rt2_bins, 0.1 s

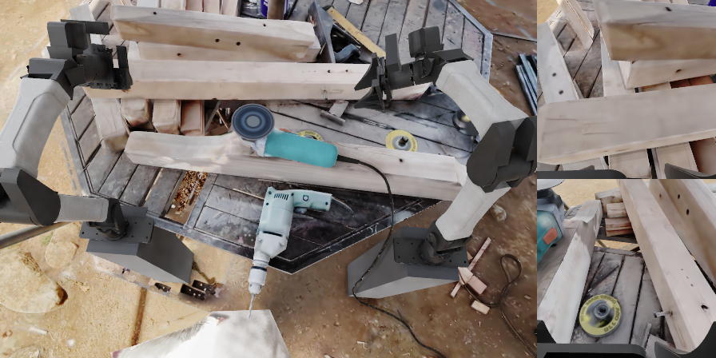R 374 -208 175, 5 88 -48, 100 -5 0, 58. L 339 443 214, 74 2 -67, 1 -100 -1, 74. Camera -214 6 901, 41 2 -91, 7 -100 1

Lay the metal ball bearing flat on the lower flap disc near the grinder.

0 128 128 128 128 128 128 55 128 128 128 128 128 128 0
